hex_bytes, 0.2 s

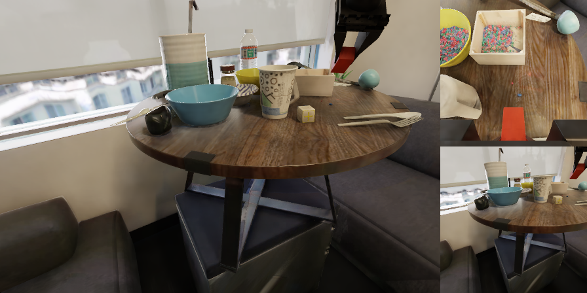R 261 62 490, 10 79 60, 96 9 -27, 25. Camera 189, -3 47 88, 100 6 0

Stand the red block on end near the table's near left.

6D77737547806A390FFFF
